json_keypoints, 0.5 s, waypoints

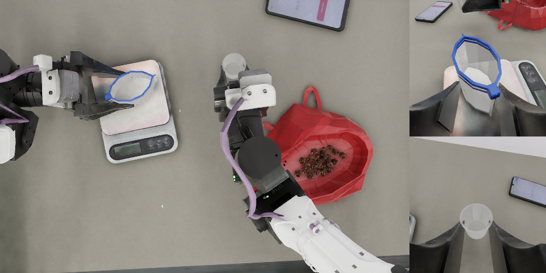R 432 -101 96, 98 12 -18, 14 -99 10, 35. L 397 86 58, 6 -100 -3, -100 -6 0, 49. Camera 302 0 706, 2 -9 -100, 2 -100 9
{"right": {"points": [315.1, -115.8, 117.2, 428.5, -74.3, 93.5, 436.2, -128.1, 98.8]}, "left": {"points": [389.8, 205.9, 62.0, 362.0, 84.2, 58.4, 431.3, 88.2, 58.3]}}

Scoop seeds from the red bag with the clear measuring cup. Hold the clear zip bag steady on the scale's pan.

{"right": {"points": [298.7, -195.0, 157.9, 388.3, -135.1, 100.7, 410.1, -171.1, 114.2]}, "left": {"points": [389.4, 206.1, 60.0, 363.8, 84.6, 56.5, 428.2, 88.1, 56.1]}}
